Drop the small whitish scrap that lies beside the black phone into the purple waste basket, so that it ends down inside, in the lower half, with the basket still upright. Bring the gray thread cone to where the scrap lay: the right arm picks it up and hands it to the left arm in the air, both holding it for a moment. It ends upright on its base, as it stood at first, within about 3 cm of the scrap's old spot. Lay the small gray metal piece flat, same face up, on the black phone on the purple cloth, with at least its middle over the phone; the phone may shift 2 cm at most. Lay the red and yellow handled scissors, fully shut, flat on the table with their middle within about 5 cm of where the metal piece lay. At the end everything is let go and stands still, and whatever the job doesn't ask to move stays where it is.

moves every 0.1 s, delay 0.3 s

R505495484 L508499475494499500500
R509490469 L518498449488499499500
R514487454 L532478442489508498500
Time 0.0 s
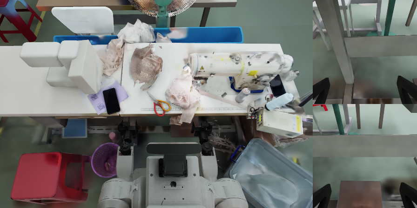C564 R568808358497535594600502503089e565796197 L448803359501534594600501498089e453796197

R514487448 L542463449492517497500
R515471458502501499500 L541442472499523498500
R515456468504501499500e506476467 L539429489504527499500
R514445484506502499495e504488484 L539427496505529499493e431511544
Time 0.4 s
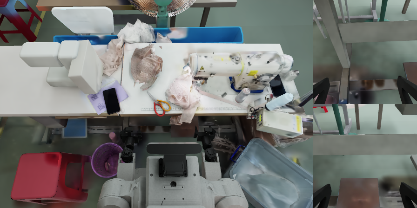C564 R573802344497535594600503502089e566790186 L459797340511547587599498488089e449792190

R512442496506502499494 L540425497505530499493e430514562
R512441501506502499494 L544421495505533498493e422511582
R513440501507502499500 L548413494506536498500e383487610
R513439501508503499495 L552406493507539498495e368466636
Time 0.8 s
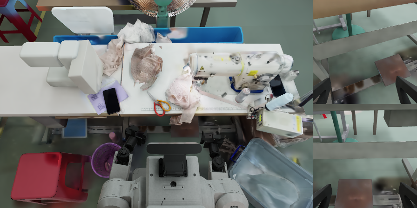C564 R579782335500529596600502500084e568783176 L472773338542543580589497455082e429792197

R512439501507503499500 L559398490506544498500e366446661
R512439502507503499495 L573393492504548501495e368421699
R514438502508503499500 L585386497503551504500e379397731
R516441506508504499500 L600394508499548510494e395368760
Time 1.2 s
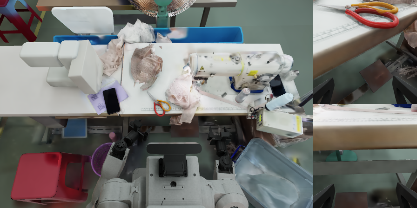C564 R585758335503521598600501497078e569787182 L482755338561537570576496435076e410793218

R518443510507506499500 L614401518495546516495e414339785
R524451522507509499500e523530574 L628412530491542522494e435312804
R531455531507512499500e527528586 L641421542488539529500e458286819
R536464541506516498494e523525593 L654430555485536536494e483260829
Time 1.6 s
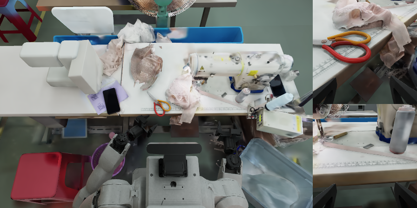C564 R591737335509513599600500491075e571795196 L493744340573531561565497424068e399790237

R539472549505520498494e514521598 L667439567482533543500e509234836
R535481551504523498490e502517593 L679447578479530550495e535209838
R531487551504526498494e493513587 L690454590477528556500e561183837
R522490539503520498494e495508565 L680459588478525557500e560179820
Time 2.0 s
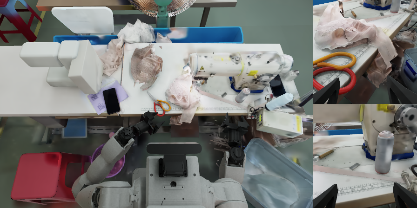C564 R599728344522507597598501478069e575802217 L504737341580529552556496417060e396788255

R514493532502516499500e494505551 L682465593477523560500e575167810
R507495518502509499500e499502528 L672470592478520561500e574163793
R505498512501506499500 L674475597478518564500e590156783
R505501505500505499500 L664480596479516565500e589162767
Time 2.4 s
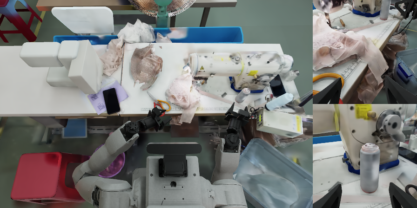C564 R607726357544505589590501455060e574806235 L514732343585528545548495412057e396783272

R502500505 L654484594480514565500e588168752
R500498503 L644487593481512565500e587175736
R500498501 L635490592482510564500e586182721
L625493591484507564500e584190706
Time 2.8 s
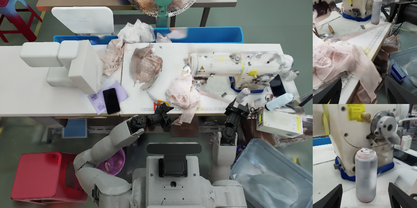C564 R609726359550504587587500450060e574806242 L524728344588529537541494409057e396777287

L616495589485505563500e582198692
L607497587487503562500e580207677
L597499586488502561500e577217663
L587500584490500559500e574226649
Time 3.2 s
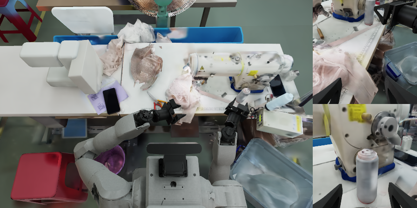C564 R608726359550504587587500450060e574806242 L532726346589534530534492406057e398768302

L578501582492498558500e570237635
L568502579493497556500e565248622
L559502577495495553500e561259609
L551502574496494551500e557272596
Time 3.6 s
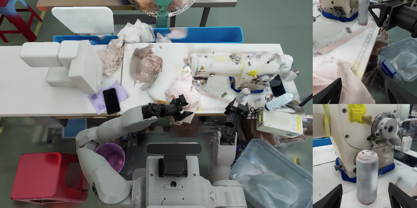C564 R608725359550504587587500450060e574806242 L542725348589540523529490405057e402757315

L543502571498493548500e553285584
L535501568499492545500e548299573
L529501565500492542500e544313563
L523500561501491538500e540329553
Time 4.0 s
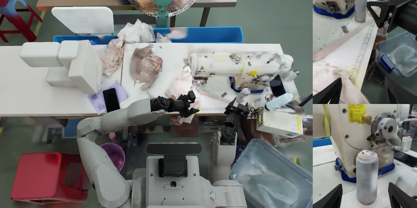C564 R608725359550504587587500450060e574806243 L550725351585550518526490404057e406744326

L517499557501491535500e536344544
L513498552502491531500e532361536
L509497547502492527500e528377528
L505496541503492523500e524395522
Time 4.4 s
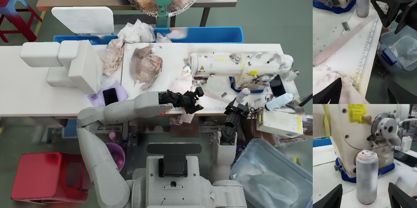C564 R608725359550504587587500450060e574806243 L555726356578560517527491404057e410728335

L503495535503493519500e520412516
L502495528503495515500e517430511
L502495520502496511500e513449507
L502495512502498507500e510467504
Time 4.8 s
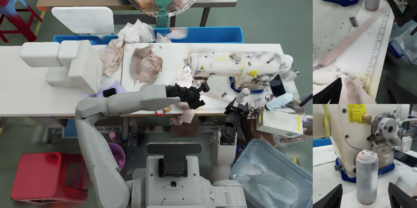C564 R608725359550504587587500450060e574806243 L557726363568571519532495405057e414710340

L503497503
L503502496
L503508494
L503508494
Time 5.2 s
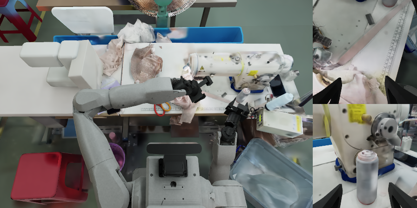C564 R608725359550504587587500450060e574806243 L556723369561576524536501407057e417697342

L503507495
L503507494
L503505495
L502503497
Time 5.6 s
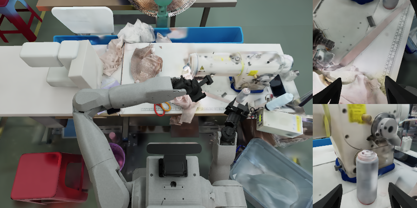C564 R608725359550504587587500450060e574806243 L556723370560576524536501407057e417696342

hold
hold
hold
R508501509500498500500
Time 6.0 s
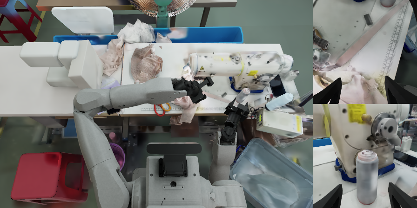C564 R608725359550504587587500450060e574806243 L557724368560576523535501406057e417697342

R516502518500495500500
R519502524500497500500
R517500524
R511499523500501500500e519496519
R509499520e518496517
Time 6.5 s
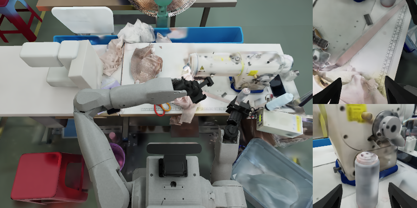C564 R614726365548504588588500452060e577805246 L557724368560576523535501406057e417697342

R507498515500502499500
R505498511
R503500506500501500467e508498504
R501501502500500501467e507499500
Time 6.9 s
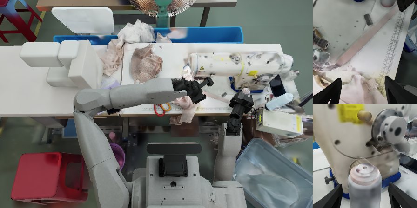C564 R618726373549503587587500451060e583804252 L557724368560576523535501406057e417697342

R499501501500499500481
R500500500500500500486
R500500500500500500486
R500501500500499500486
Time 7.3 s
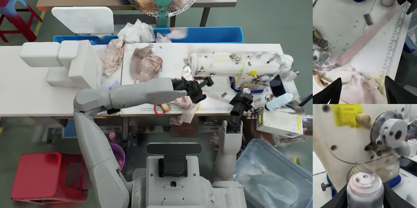C564 R618726374550503586587501450042e584804254 L557724368560576523535501406057e417697342

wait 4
R498492499 L510505501501496499495
R497485498 L520511502503493498495
R488484481502490499490 L531517497503493498493e527487508
R480483464505481499490e537493449 L536520495503492498495e534487509
R480492448503480497490e542490421 L536515499505491498493
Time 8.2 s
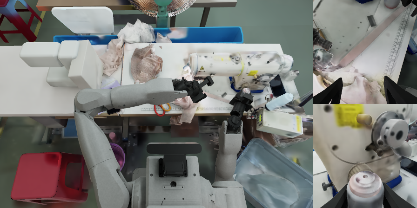C564 R618725374549505587587500451042e587803252 L559726371559575530541504409052e421697343

R478500442501480497490e536485407 L538507501506491496500
R477502435501482498490e523481399 L533515500504492498495
R477502426501483498490e513475388 L530519497503493499500
R477503421500484499490e503469379 L526516497502493498500
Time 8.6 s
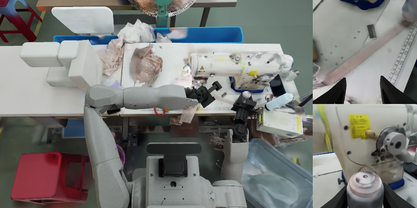C564 R612720363531499595595501469042e594802239 L573732370558570542553508415043e433696347

R477504416500485499490e493461371 L523511498502494498500
R478503420499486499490e487458376 L518509499501496499500
R478503424499487499490e480456382 L514508500501496499500
R481502438499490499490e481461402 L508504500
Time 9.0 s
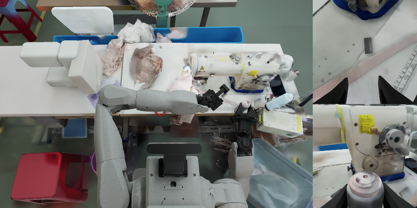C564 R609720349521497598598501479042e597798218 L583739370554567551561510421040e445700349

R484502451499492499490e484467423 L503502499
R487501465499495499490e488474444
R492502477499497499490e491483464
R496503490
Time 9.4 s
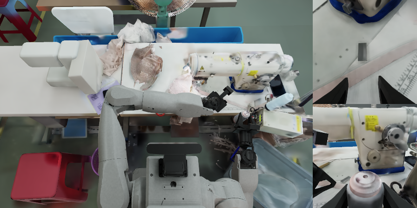C564 R606720336513497599599500487042e595791199 L587741370553566553563511423040e450702349

R500501498
hold
hold
L509503511
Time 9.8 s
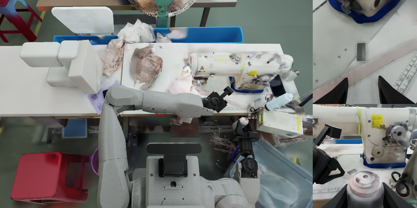C564 R603721330510498600600499490042e593786188 L587741370553566553564510424040e451702349

L519506521
L522508525
L524509518
L517511510
L511512505
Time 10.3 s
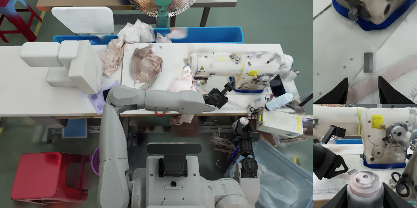C564 R603721330510498600600499490042e593786188 L591742379552566555566510425040e454703349

L505512502e505515499
L503510501e503516499
L501509501
L500506500
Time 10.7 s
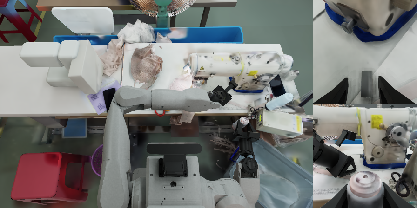C564 R603721330510498599600499490042e592787188 L596746381553566554564511424040e459705349

L500503500
hold
hold
hold
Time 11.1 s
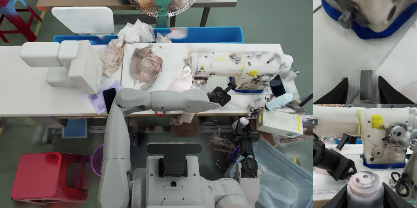C564 R604721330510498599600499490042e592787188 L597748382553566554565510424040e460709349

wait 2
L501503498
L502506496
L502507496
L502508496
L501508496499501500469
L501507496499501501469e500509499
L498507499500499501484e500509499
L498507499499499501494
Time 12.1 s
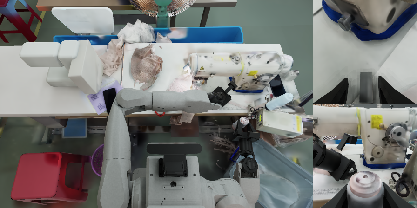C564 R604721330510498599600499490042e592787188 L598748381554565553564509423026e460709349

L498507499498500501494
L497507499498500501494
L497506500
L498506499
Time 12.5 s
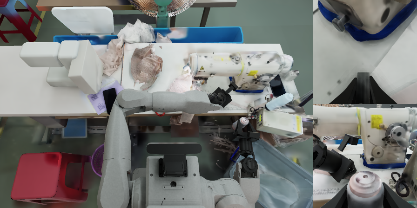C564 R604721330510498599600499490042e592787188 L598748381554565554564511424016e460710349

L499505498
L499505499
L499505498
L499505499
L498506499
L498505499
L498505499
L499505498
L499505498
L499505498
L499506498
L497495497
L496485495
L475474488
L457463483
L440459486
L435457492503498498490
L432463491503499498490e431471490
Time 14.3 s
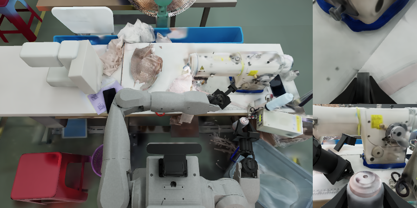C564 R604721330510498599600499490042e592787188 L591745373553569550562509422016e453708349

L430467487e428469485
L424470489502501498490e420472477
L416473493502501498490e411479468
L406479496502502499490e402486457
